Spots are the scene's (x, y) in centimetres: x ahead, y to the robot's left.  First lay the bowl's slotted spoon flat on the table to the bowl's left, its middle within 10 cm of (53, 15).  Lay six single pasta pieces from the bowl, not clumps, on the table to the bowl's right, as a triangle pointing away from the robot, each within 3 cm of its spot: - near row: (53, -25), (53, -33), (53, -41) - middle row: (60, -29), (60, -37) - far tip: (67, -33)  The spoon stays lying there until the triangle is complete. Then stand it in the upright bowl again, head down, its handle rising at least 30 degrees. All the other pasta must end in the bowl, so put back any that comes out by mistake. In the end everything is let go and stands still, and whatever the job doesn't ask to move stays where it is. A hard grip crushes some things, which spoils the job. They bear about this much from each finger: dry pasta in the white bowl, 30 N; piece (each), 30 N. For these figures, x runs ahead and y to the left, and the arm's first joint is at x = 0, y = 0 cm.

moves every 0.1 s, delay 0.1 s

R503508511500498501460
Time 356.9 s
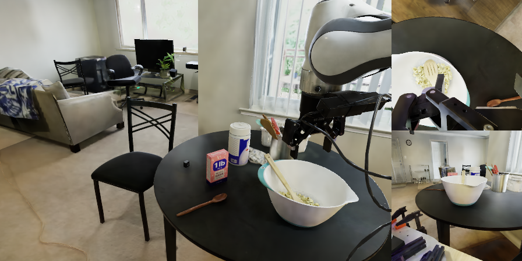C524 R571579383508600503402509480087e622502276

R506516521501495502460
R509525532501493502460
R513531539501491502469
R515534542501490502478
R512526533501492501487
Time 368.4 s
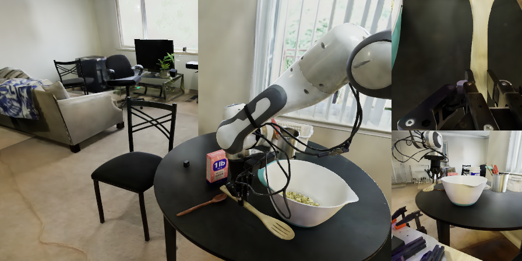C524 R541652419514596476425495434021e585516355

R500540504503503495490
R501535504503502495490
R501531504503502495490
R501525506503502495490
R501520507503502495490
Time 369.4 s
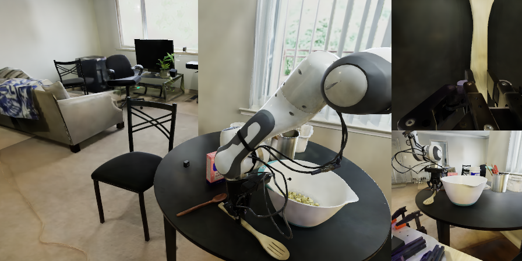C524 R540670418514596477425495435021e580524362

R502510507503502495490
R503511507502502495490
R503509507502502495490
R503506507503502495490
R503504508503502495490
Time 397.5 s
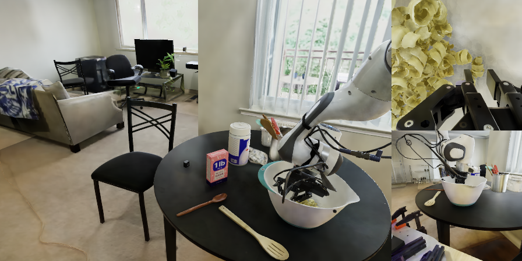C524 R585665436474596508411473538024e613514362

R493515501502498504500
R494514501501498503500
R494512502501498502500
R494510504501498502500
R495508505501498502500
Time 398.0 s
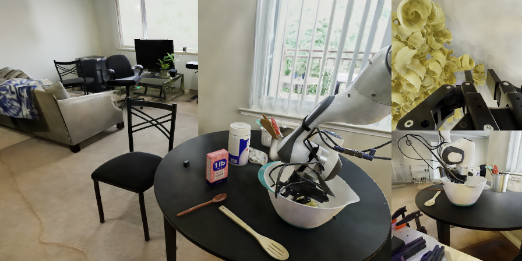C524 R584668435472596508412471537024e615516364

R496507506501498502500
R496507506501498502500
R498507506501498500500
R500508505500498498500
R502508504498498492500
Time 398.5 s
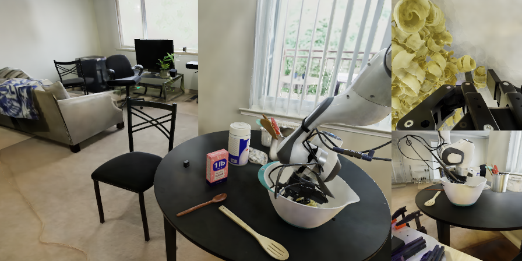C524 R584670435472596508412471537024e613516365

R503508503496498486500
R501507502496499487500
R500504499496499490500
R501502498497499495500
R504502499497499497500
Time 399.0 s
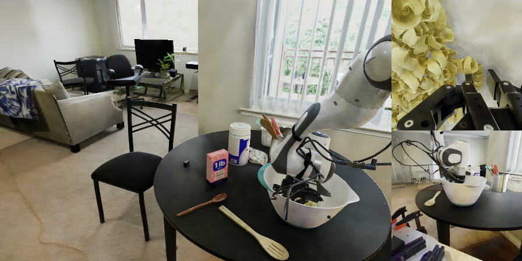C524 R585671436486599507408484537024e605517365

R503501499497499499500
R502501499497499499500
hold
hold
hold
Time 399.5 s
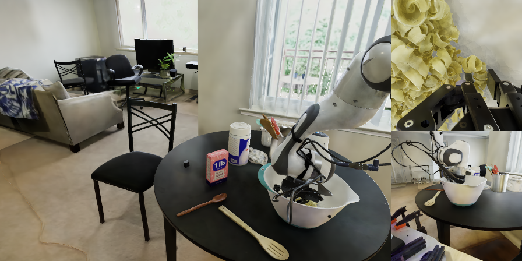C524 R586672436487599505408486537024e604517365

hold
hold
hold
hold
hold
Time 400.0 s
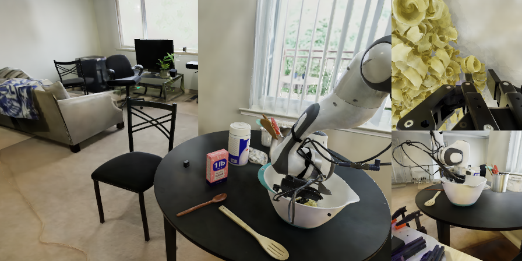C524 R586671436487599504408486536024e604517365

R500501500500500500493
R500501500500500500493
R501501500500500500494
hold
hold
hold
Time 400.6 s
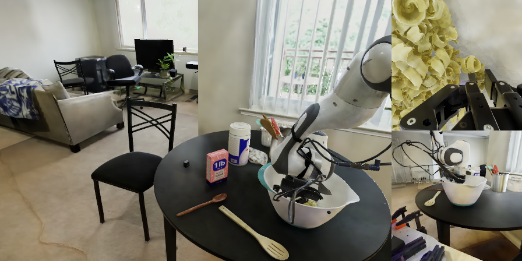C524 R586672436487599504408486536017e603517364

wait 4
R499497502
R499493504
R499487505
R499482504
R499483502
R499485500
R499488498
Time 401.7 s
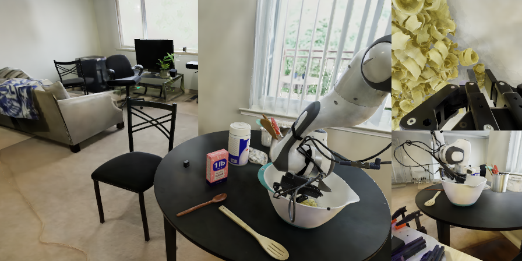C524 R586669437487599504408486536017e603516364

R499490497
R499492497
R499495496
R500497496
R501499496
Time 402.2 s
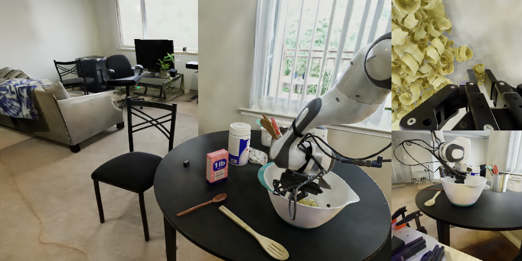C524 R585667437487599504408486536017e604515362

R501500497
hold
hold
hold
R500501502
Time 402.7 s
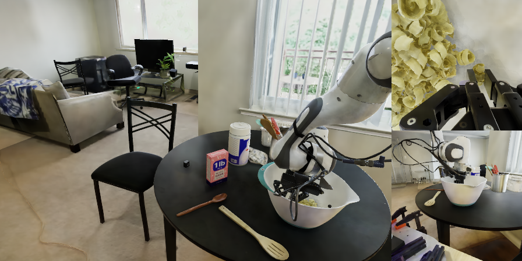C524 R586666437487599504408487536017e604513360

R500501502
R500501502
R500501502
R500501502
R500501502
R502487501
R503474501
R505452500
R506434495
R508422493499499499500
R510417491
R520426501498498498500
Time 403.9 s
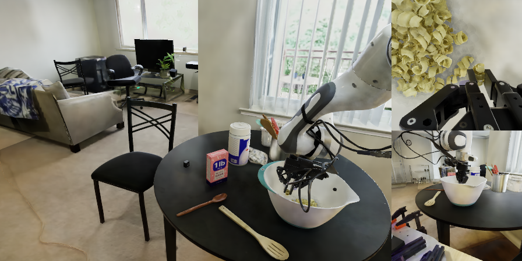C524 R588646440489599505407488535017e606506350

R530437511498498498500
R536459521498498498500
R538477529498498499500
R537490534498497499500
R526499527498496499500
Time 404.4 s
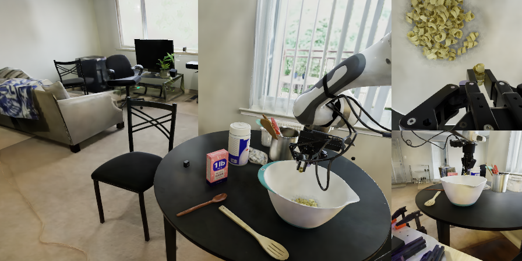C524 R601627445491599505407490536017e611501341

R525504531498496499500
R526507534498495499500
R531507539497495499500
R525507532497495499500
R527507534498495499500
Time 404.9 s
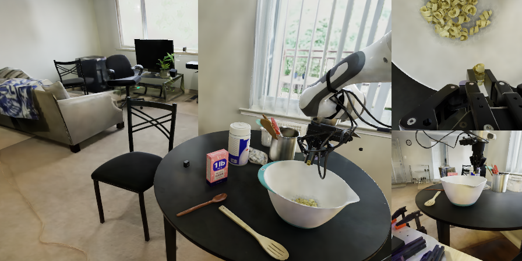C524 R611627454492600504407492535017e612504347

R528507536498495499500
R531506539498495500500
R525506533498495500500
R526507534498495500500
R527508536498495500500
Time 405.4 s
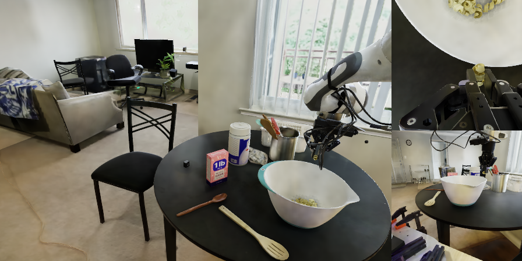C524 R622627464494600504406493534017e614508355

R530508540498495500500
R524508533498495500500
R525509534498495500500
R526510536498495501500
R530510540498495501500
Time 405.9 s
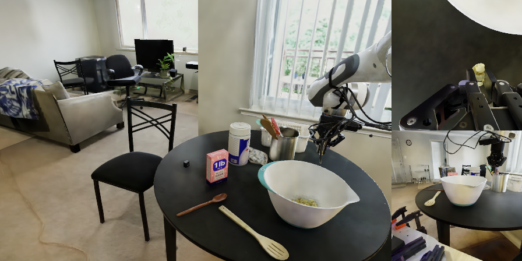C524 R632627473496600503406495533017e616514363

R524510533499495501500
R525516534499495501500
R524522535498495501500
R527526538498494501500
R520523532498495501500
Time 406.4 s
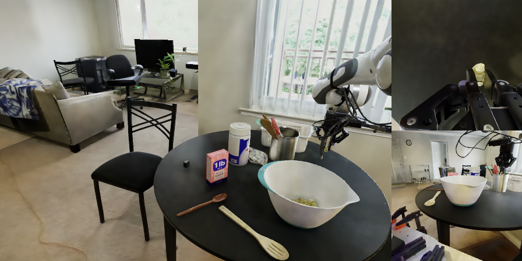C524 R642629483498600502405497532017e619522371

R516533528499495501500
R512541524499494501500
R511548523499494501500
R507554519499494501500
R504558516500495501500
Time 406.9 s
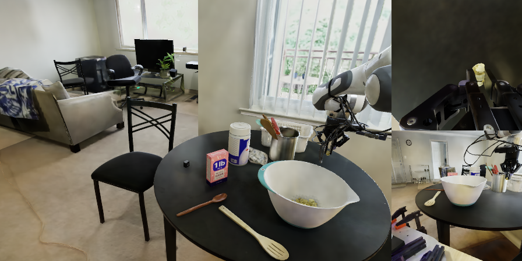C524 R649640489500600500405500530017e622533378

R501560514500495501500
R499546513501495502500
R498543512501495502500
R498540512502495502500
R498539511502495502500
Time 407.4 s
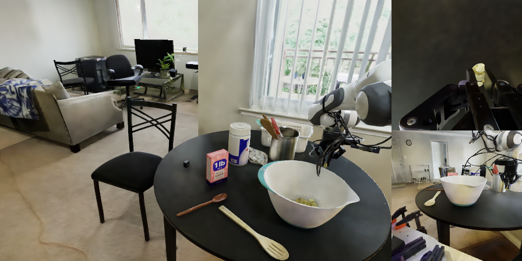C524 R650656490502600498404502529017e622543383

R498538509502496502500
R498534509502496503500
R498526508502496503500
R498522508502496503500
R497520508502496503500
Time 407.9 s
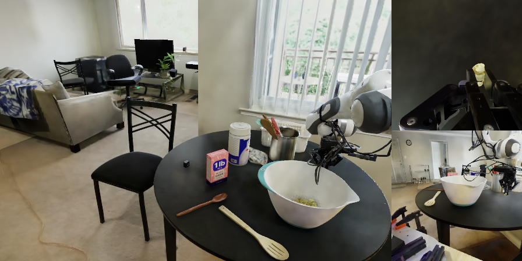C524 R650664490503600499404503528017e622548385

R497520508501496503500
R497521508501497503500
R497521508501497503500
R497522507501497503500
R497520507502497503500
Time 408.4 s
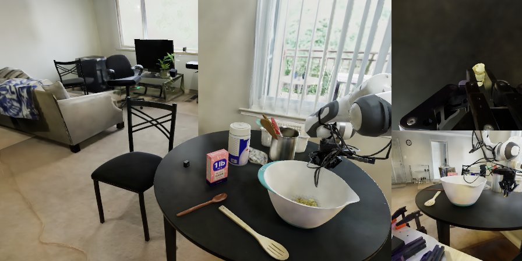C524 R650668490503600498404503527017e622550386

R497517507502497504500
R497514506502497504500
R498512506502497504500
R498511506502497503500
R497511506502497503500
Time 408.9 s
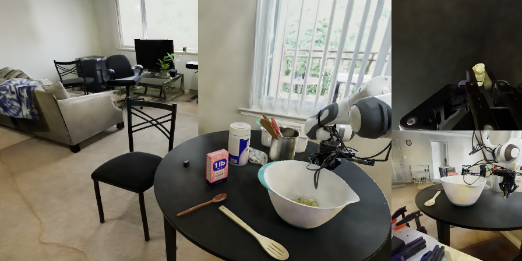C524 R650669491502600499404503527017e623552387

R497510505501498503500
R498508504501498502500
R498504503
R498501502
R498498501
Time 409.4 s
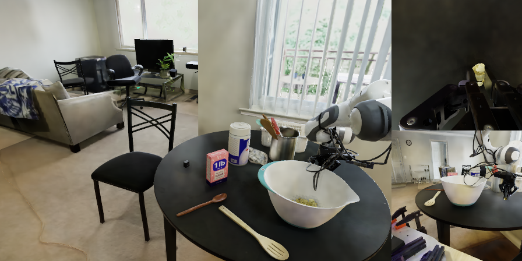C524 R649673492501600500403501524017e624554387

R498498500
R499498499
R499499498
R499499498
R500499498
R500499498
R500499498
R500499498
R500499498499500500507
R500499498499500500507
